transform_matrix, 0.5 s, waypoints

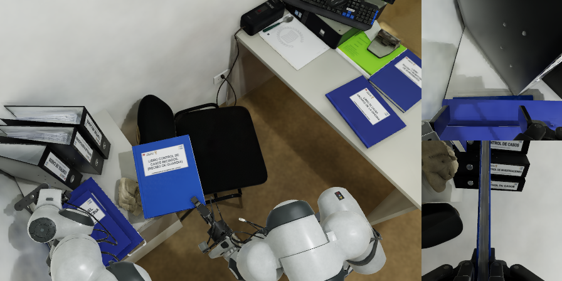R 388 -12 133, 100 3 4, -4 3 100, 17. L 700 417 118, 53 6 -85, 10 -100 0, 89. Camera 137 105 1358, 31 -23 -92, -60 -80 0
right matrix: -0.033 -0.043 0.999 0.388 0.999 0.030 0.034 -0.012 -0.031 0.999 0.042 0.133; gripper: 0.017
left matrix: 0.843 0.100 0.529 0.700 0.083 -0.995 0.056 0.417 0.532 -0.003 -0.847 0.118; gripper: 0.089

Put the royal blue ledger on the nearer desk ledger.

right matrix: 0.412 -0.023 0.911 0.402 0.911 0.029 -0.411 -0.228 -0.017 0.999 0.032 0.129; gripper: 0.000
left matrix: 0.843 0.100 0.528 0.699 0.083 -0.995 0.056 0.417 0.531 -0.003 -0.847 0.118
